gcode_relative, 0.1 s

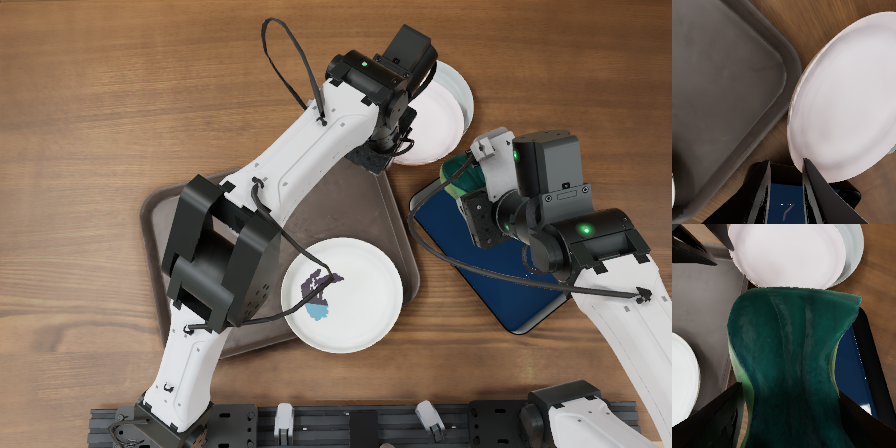R 295 -165 163, 50 21 -84, 39 -92 0, 51. L 398 -38 108, 16 -12 -98, 82 -54 20, 23. Camera 32 24 890, 30 1 -95, -2 -100 -1

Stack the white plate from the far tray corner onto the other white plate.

T1 G91 G1 X0.0 Y0.0 Z0.0 A0.0 B0.0 C0.0 S47.3
T2 G91 G1 X2.2 Y-0.2 Z-6.2 A0.0 B0.0 C0.0 S23.0
